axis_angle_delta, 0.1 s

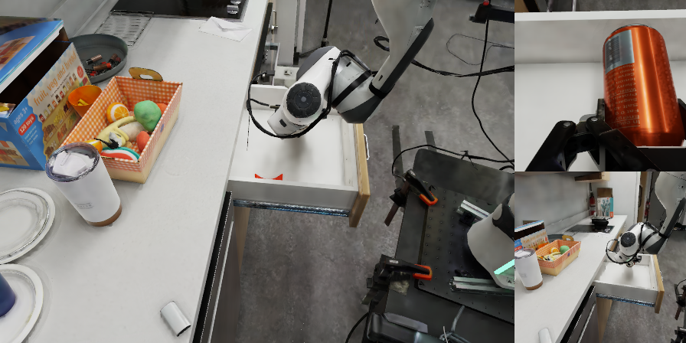R 541 -231 121, 19 -68 -71, -96 -27 1, 66. Camera 341 538 809, 26 -58 -77, -91 -40 0

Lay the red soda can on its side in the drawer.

position: 1.0 -0.3 -4.6; rotation: -0.60 -0.29 0.75 2.2; gripper: 6.5
